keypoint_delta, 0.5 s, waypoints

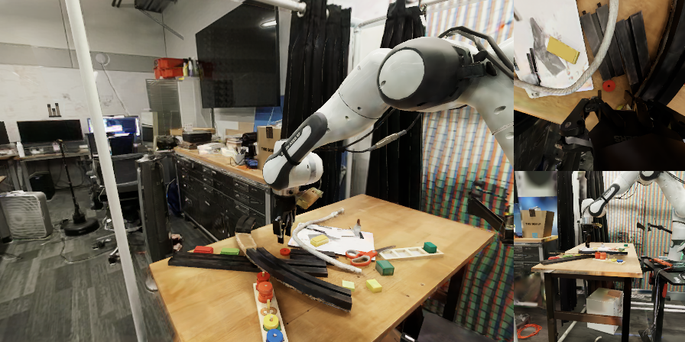R 90 443 796, 1 100 -1, -52 0 -85, 52. Camera 508, 0 24 97, 100 2 0

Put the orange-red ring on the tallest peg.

R501549499496500497500501505
